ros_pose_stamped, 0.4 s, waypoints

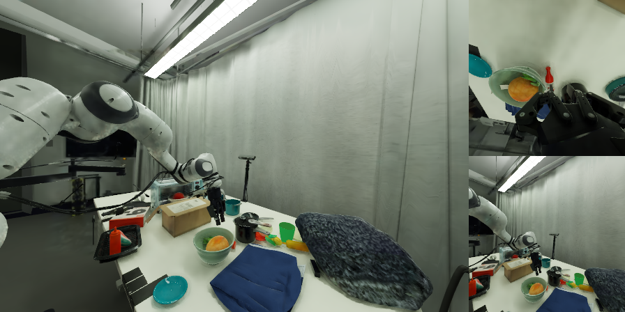R 652 132 97, 4 -35 -94, 95 31 -7, 41. Camera 178 -393 449, 73 68 -4, 69 -73 3
pose: {position: {x: 0.6520, y: 0.1319, z: 0.0972}, orientation: {x: 0.572, y: 0.801, z: -0.131, w: 0.120}}
gripper: {position: 0.0405}

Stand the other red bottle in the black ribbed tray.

pose: {position: {x: 0.6374, y: 0.1181, z: 0.0772}, orientation: {x: 0.573, y: 0.801, z: -0.127, w: 0.115}}
gripper: {position: 0.0398}
